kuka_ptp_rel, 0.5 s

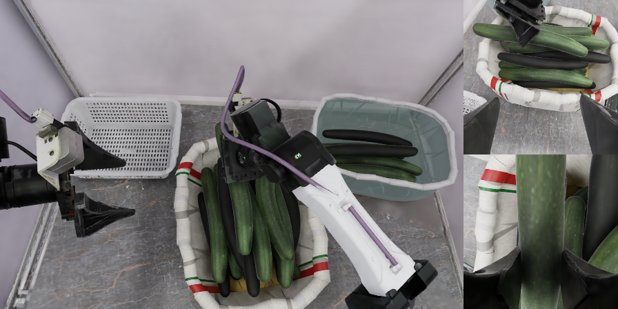R joints 37 120 134 -66 -1 24, 382 13 260, 46 40 -79, 31 -91 -27, 35. L joints 6 88 118 -89 68 56, 279 191 414, 29 -90 -31, -95 -31 2, 87. Camera 70 20 888, 49 -1 -87, 0 -100 1

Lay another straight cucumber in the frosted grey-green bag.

R: PTP_REL {A1 -0.52, A2 0.32, A3 0.54, A4 -0.29, A5 -0.54, A6 -0.14}
R: GRIP(21.8)
